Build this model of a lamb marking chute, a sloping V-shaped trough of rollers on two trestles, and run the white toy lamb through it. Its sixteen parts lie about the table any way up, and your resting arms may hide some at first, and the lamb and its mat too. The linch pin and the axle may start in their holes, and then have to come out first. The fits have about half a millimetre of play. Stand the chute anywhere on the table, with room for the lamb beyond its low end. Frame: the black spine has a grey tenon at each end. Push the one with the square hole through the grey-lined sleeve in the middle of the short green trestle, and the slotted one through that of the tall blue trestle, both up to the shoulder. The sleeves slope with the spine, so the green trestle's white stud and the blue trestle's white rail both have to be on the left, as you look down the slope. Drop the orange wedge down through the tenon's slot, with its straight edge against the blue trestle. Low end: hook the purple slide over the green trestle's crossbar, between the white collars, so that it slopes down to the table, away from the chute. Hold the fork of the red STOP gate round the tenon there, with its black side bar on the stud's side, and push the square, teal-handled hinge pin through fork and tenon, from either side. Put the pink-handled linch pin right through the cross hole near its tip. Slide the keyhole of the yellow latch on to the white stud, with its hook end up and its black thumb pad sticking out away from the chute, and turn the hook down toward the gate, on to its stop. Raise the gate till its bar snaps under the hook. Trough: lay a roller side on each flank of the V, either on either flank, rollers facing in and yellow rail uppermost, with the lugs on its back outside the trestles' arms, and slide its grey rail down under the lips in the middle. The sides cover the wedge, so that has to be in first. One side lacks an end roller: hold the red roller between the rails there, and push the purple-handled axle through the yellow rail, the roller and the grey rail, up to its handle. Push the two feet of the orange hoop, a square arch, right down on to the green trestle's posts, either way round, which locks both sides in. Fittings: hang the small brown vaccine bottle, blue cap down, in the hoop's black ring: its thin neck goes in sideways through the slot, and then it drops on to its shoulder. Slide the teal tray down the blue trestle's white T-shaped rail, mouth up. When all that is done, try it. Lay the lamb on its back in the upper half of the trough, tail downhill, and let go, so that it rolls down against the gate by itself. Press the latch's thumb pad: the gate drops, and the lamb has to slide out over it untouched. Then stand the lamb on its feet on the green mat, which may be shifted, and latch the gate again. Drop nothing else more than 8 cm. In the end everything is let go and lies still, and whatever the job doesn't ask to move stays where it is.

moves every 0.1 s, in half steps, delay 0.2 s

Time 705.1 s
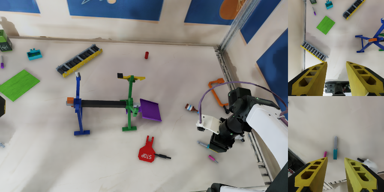C557 R586663307497600497543504590037 L416617310497588547600500507041

R515496495506500487500
R515494503506500489500
R513494504506500491500
R513494504506500491500
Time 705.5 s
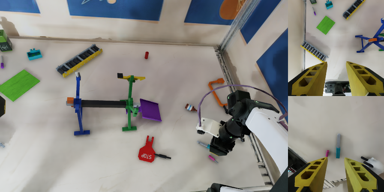C557 R587664305499600496543504590037 L416617310497588547600500507041

R513494504506500491500
R511494504505500493500
R507496505503500495500
R505498503
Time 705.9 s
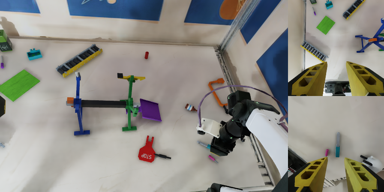C557 R588663305502600498543501590037 L416617310497588547600500507041

hold
hold
hold
R500498500500502498500
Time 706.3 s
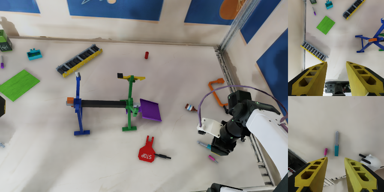C557 R588663306503600498544500590037 L416617310497588547600500507041

R502496498
hold
hold
hold
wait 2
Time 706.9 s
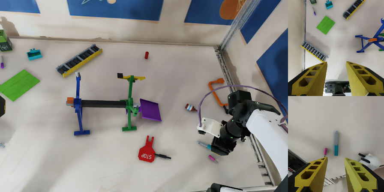C557 R588663306504600499544500590037 L416617310497588547600500507042

R502516500500502498500
R503530504
R503540504
R503536506
R503536507
R505534507
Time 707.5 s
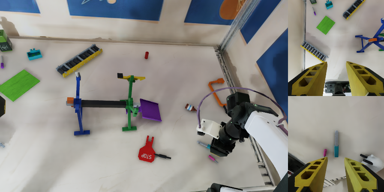C557 R589666305505600499545499589037 L416617310497588547600500507042

R505528505
R504528501
R502528500
R501530496
